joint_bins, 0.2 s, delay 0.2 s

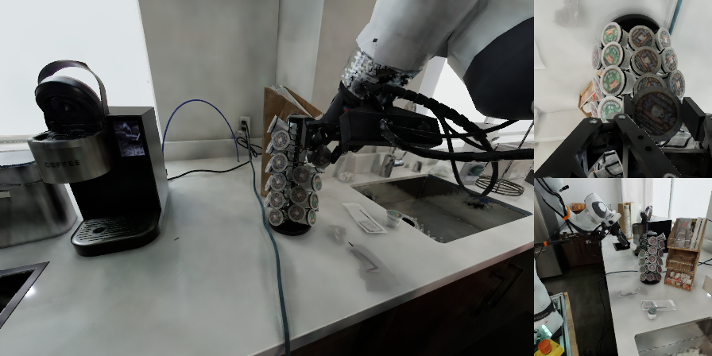R joints 5 -10 14 -141 -43 152 80, 538 147 276, 51 -20 -84, 43 90 5, 50. Camera 266 485 412, 74 -53 -41, -57 -82 4

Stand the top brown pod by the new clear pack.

138 128 117 126 166 119 112 28
